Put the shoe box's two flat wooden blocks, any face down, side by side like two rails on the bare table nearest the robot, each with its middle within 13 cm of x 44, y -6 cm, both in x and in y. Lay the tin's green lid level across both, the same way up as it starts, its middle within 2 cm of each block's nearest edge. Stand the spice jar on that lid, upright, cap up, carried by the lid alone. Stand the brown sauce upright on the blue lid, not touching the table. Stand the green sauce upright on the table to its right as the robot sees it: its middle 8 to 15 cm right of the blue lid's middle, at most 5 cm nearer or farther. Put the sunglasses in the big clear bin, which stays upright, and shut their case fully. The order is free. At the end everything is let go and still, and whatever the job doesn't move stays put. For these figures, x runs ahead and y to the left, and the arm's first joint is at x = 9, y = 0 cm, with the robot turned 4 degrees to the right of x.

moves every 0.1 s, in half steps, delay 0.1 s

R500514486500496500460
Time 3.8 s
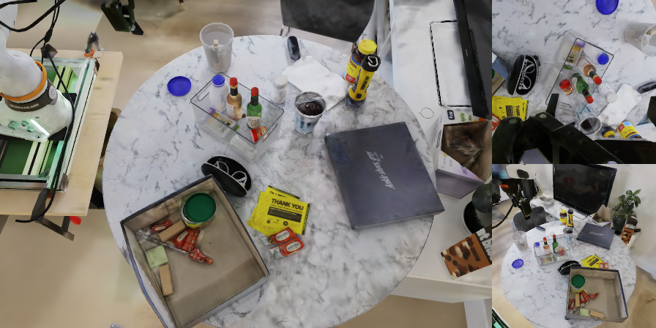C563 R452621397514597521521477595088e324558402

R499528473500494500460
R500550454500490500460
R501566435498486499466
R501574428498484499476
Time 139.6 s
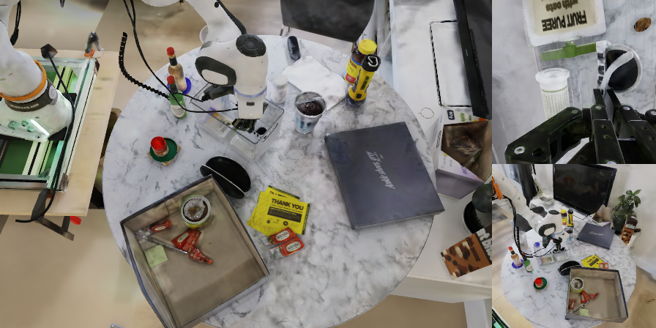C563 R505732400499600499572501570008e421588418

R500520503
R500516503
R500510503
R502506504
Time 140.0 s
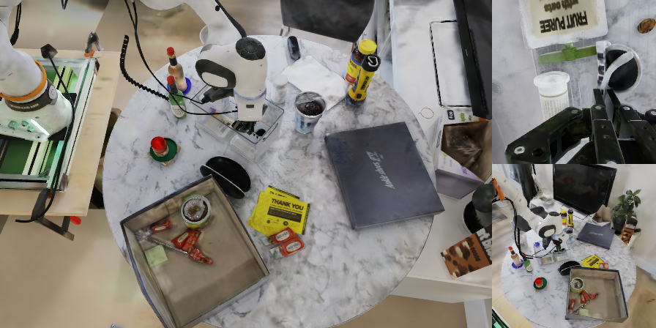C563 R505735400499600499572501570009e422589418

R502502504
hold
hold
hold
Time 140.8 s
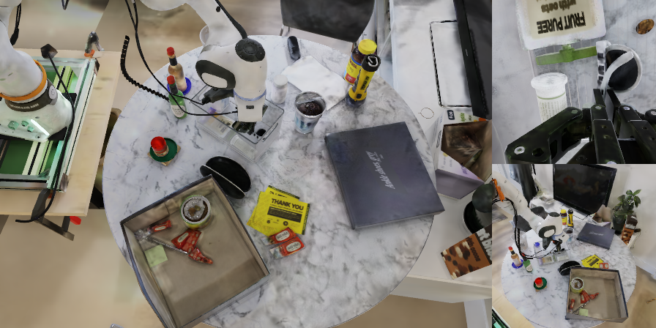C563 R505735400500600500572500570009e422590418

R500500500500500500514
R500500500500500500514
R500500500500500500514
R500500500500500500505
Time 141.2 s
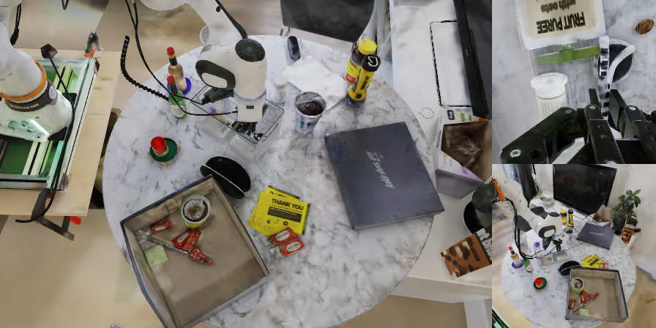C563 R505735400500600500572500570023e422590418

R498482499
R497466500
R496438499
R491414499
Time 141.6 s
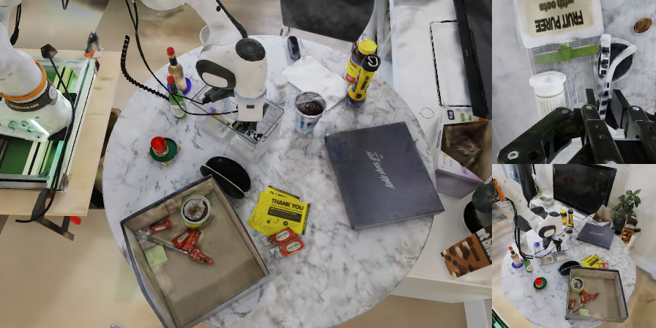C563 R506734401501600500572499570023e421588418

R484390499499500504500
R475376497498498510500
R467358492497498518540
R464346485497498525540
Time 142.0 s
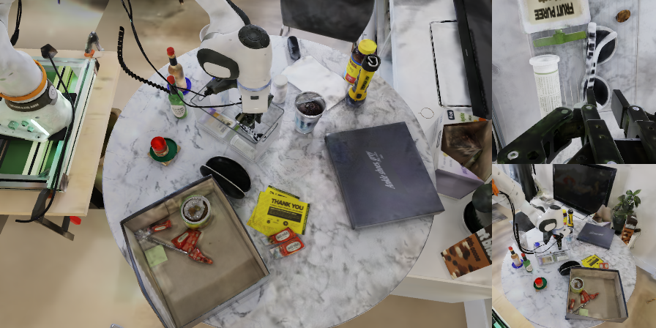C563 R508717400499600502570500572030e416581416

R469356447497500529540
R476372408494500530540
R480404389493502527540
R483432384492500526534
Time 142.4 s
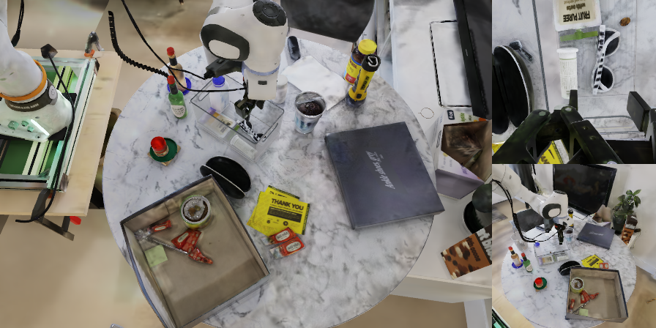C563 R506699390488599502569507572068e412576412

R485448392493498524525
R489466422494498520515
R495470423492496519506
R495470419491496520500
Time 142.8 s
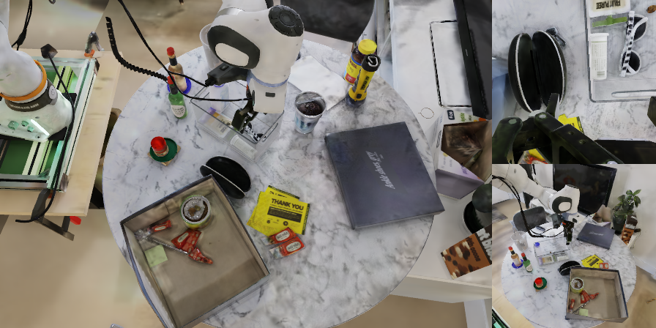C563 R506693378481598503568512573087e414578408

R495464406491496523500
R494470421492498519500
R493486412491496523500
R488502409491496528500
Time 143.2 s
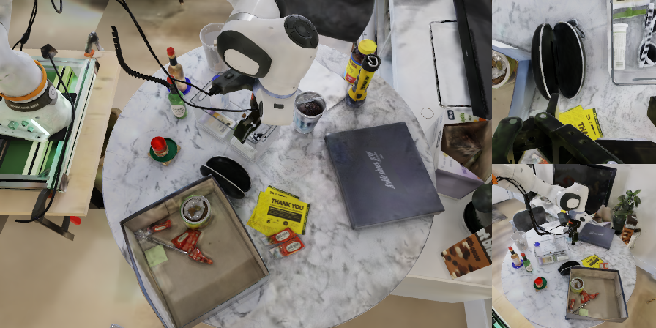C563 R506690369475597503566515573087e417581405

R489508422490496525500
R490534434490496525500
R487556449490496525500
R482574466489494526500
